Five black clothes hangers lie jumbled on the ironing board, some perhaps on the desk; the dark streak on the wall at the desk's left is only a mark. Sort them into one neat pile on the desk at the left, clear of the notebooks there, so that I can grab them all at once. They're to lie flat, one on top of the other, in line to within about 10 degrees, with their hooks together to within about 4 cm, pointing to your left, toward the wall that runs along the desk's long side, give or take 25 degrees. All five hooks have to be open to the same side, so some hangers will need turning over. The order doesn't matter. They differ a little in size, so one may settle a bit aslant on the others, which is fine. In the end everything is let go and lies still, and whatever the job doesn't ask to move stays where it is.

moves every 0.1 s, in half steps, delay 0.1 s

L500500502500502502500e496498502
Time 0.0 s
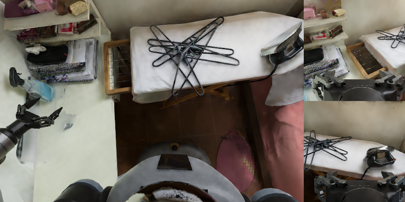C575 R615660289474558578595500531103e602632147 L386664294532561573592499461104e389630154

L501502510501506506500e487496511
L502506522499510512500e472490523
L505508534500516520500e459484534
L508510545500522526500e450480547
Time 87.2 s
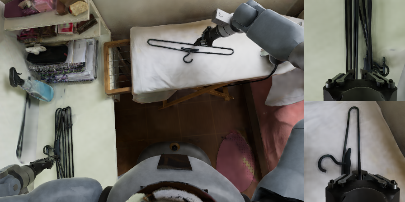C575 R528719374447584514521497598007e594612289 L363714241496595531401500485016e378553218

R500438504e508458495
R500428504
R498430504
R496436504
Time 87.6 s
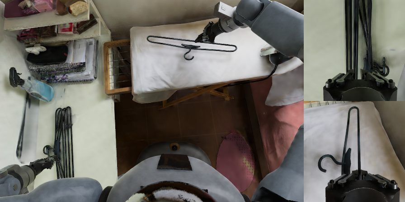C575 R528708373448584513520497598007e596605288 L363714241496595531401500485016e378553218

R498460502
R498480504
R498492502
R498492502
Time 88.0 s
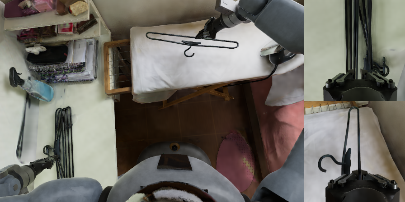C575 R528702373448584513520497598007e597602287 L363714241496595531401500485016e378553218

R498492502
R500492502
R500494502
R500494502
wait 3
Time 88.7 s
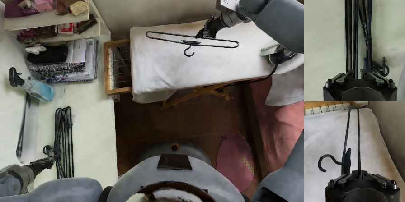C575 R528702374447584514520497598007e597602287 L363714241496595531401500485016e378553218

hold
R496502500e496502502
R482504502502500500495e494502505
R462508503506500499495e491502507
R440514500508498501495e485504509
R423518495510498501495e481506512
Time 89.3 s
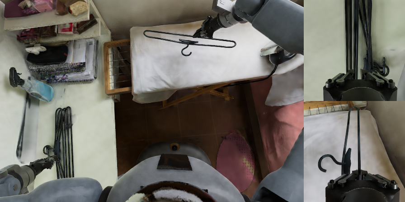C575 R523702375448583517521494598007e596602287 L363714241496595531401500485016e378553218

R413520492512500501495e479506512
R400518487514500501495e477506514
R394518480514498501495e473508515
R387516470514498503495e471508517
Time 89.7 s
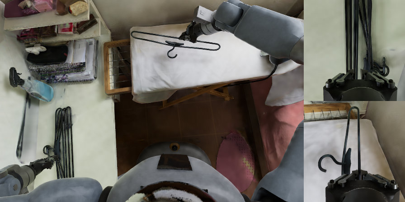C575 R506705375448581526522483596007e592603290 L363714241496595531401500485016e378553218

R386512462516498503495e469508515
R385510452518498502495e469508515
R387504446518498502495e467508515
R394502438516498503495e467510515
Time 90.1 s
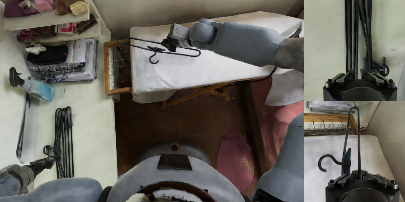C575 R484706370447576538524470593007e586604293 L363714241496595531401500485016e378553218

R399494433516498503495e467510513
R407490428516498503495e467508513
R415486424516498505495e467508513
R427484422516498505495e469508511
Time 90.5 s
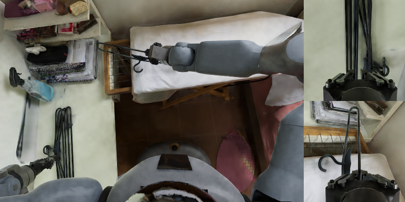C575 R467704361446570547525460588007e580605295 L363714241496595531401500485016e378553218

R437482425514498503495e471510509
R445480429512498503495e473508509
R454478436513498505495e476508506
R463480443510498503495e480506506
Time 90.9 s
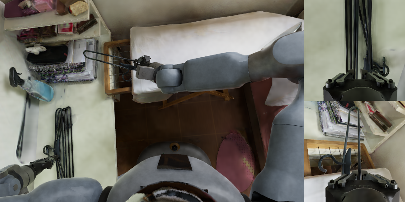C575 R454699346444561556527449582007e574607297 L363714241496595531401500485016e378553218

R473486452506498501495e484506503
R479486464504498502495e488504503
R488494479e492504503
R493498489e496502500
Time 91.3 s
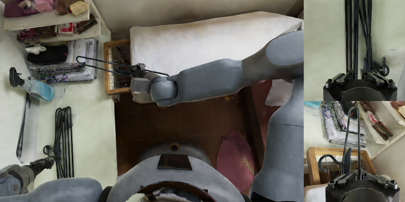C575 R449696339443558558527446580007e571607298 L363714241496595531401500485016e378553218

R498500496
hold
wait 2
L503502512e498502500
L510506541508494499500e492510497
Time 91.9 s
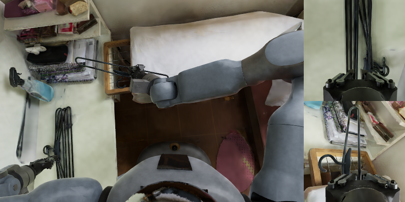C575 R449696338443558558527446580007e571608298 L363714241496595531401500485016e378554218

L520508583518488496500e483522494
L535510617523482492500e475534490
L544506647529476489500e469542487
L559498665533472485500e465552487
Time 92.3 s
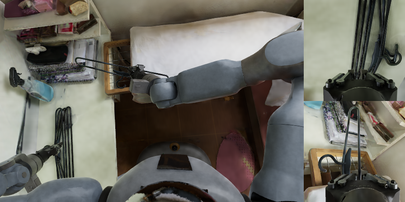C575 R449696338443558558527446580007e571608298 L367716259494591542404506474016e374559216

L572486672532468479500e465560487
L584472671530464473500e465566489
L596460666527464469500e465570493
L609450653523464464500e468576497
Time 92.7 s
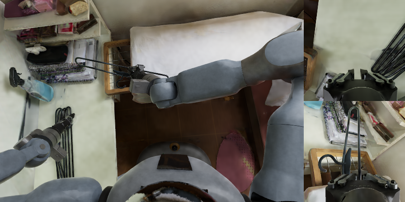C575 R449696338443558558527446580007e571608298 L381713293495581559416528453016e367571214

L619442634516466458500e470578501
L625434615512472457500e474576504
L629428595508476455500e479574508
L627424575504482455500e483570512
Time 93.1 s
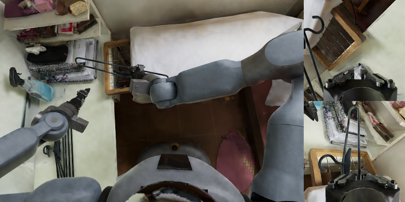C575 R449696338443558558527446580007e571608298 L405702319503575566443555439016e361587215

L622424557502488460500e487562513
L608428540501492466500e491554513
L593438524499496470500e495544513
L568452516498498478500e497532508
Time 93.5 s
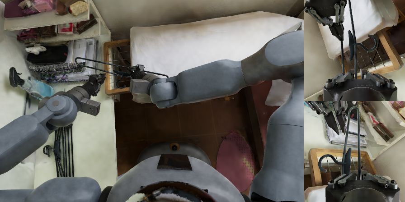C575 R449696338443558558527446580007e571608298 L429688329518573566466568435016e359599217

L539470508499500488500e499520506
L514490503e500508502
hold
hold
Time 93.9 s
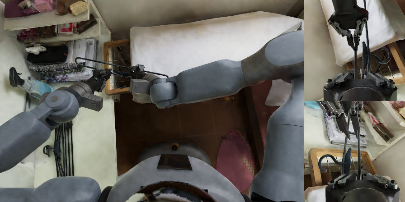C575 R449696338443558558527446580007e571608298 L436683330523571566472570434016e358603218

hold
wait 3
L505508508500500500515
L507516515500500500515
L504518522500498498510
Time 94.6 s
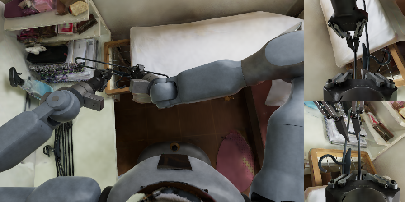C575 R449696338443558558527446580007e571608298 L437683330524572566472570434020e358604219

L499512516
L497510514
L499512516
L499512516
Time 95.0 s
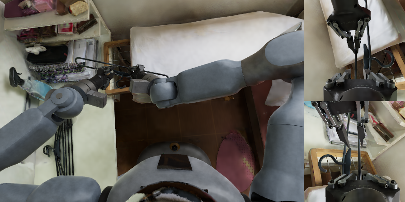C575 R449696338443558558527446580007e571608298 L439687334524571566473570434030e358612221

L499510516
L499510514
L499508514
L497508512
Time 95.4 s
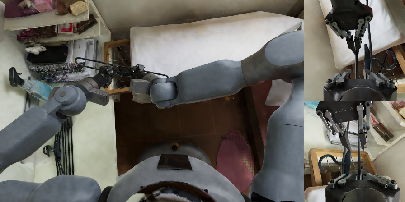C575 R449696338443558558527446580007e571608298 L440689336524571566473570434030e359617223

L497504510
L497504508
L497506508
L497508510
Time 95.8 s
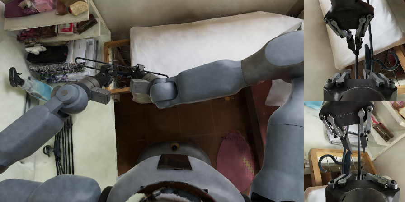C575 R449696338443558558527446580007e571608298 L440690337524571566473570434030e359620225

L497506510
L497506510
L497506510
L497506508
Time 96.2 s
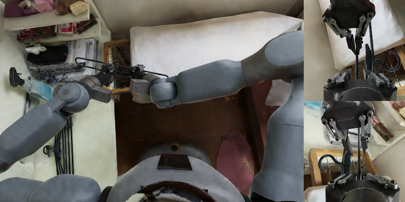C575 R449696338443558558527446580007e571608298 L441692339524571566473570434030e360622226

L497506508
L499506510
L499506508
L497504506
